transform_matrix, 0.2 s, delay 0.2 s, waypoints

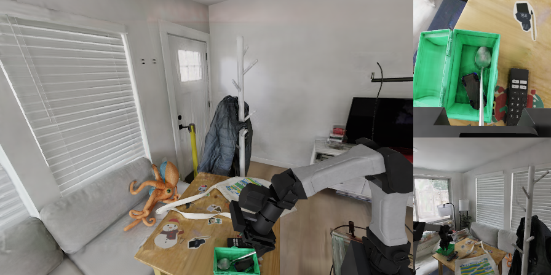R 353 187 78, 34 21 -91, 54 -84 0, 30. Camera 282 579 621, 49 -79 -36, -86 -51 -6
matrix: 0.772 0.536 0.343 0.353 0.491 -0.844 0.214 0.187 0.404 0.003 -0.915 0.078; gripper: 0.030

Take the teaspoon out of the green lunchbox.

matrix: 0.778 0.538 0.324 0.347 0.497 -0.843 0.205 0.184 0.383 0.002 -0.924 0.069; gripper: 0.031
